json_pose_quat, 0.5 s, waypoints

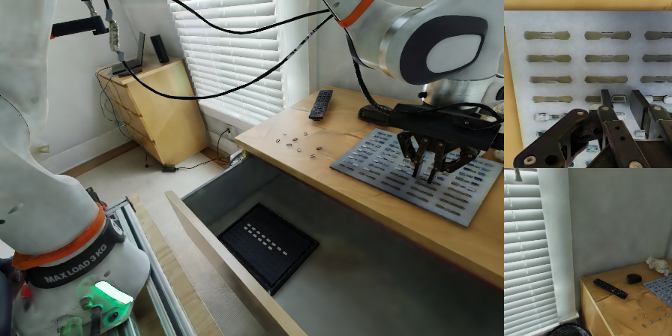R 616 -265 19, 0 0 -100, -6 100 0, 25. Camera 121 -403 407, 40 69 -60, 79 -60 -16
{"arm": {"position": [0.616, -0.265, 0.019], "rotation": [0.000, -0.030, 1.000, 0.000], "gripper": 0.025}}

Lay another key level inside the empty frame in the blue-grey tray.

{"arm": {"position": [0.616, -0.265, 0.054], "gripper": 0.023}}
